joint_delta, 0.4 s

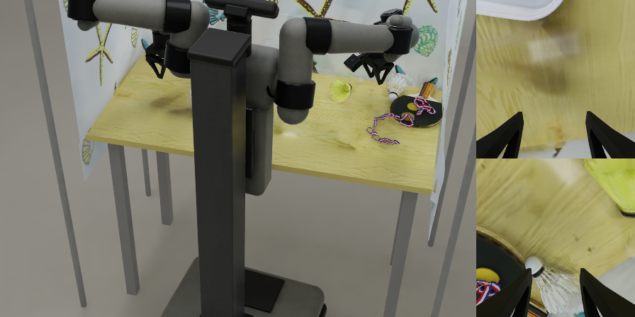R joints -71 49 -71 -76 -22 -28 -65, 544 -261 85, 8 -6 -99, 65 76 1, 43. L joints -80 108 -90 -132 -5 9 -65, 286 337 130, 1 -1 -100, -100 9 -1, 55. Torso joints 509. Base. Camera -1503 -577 1332, 74 28 -61, 35 -94 0

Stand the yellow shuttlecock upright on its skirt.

R520425547500338361552499 L500500500500500500500501
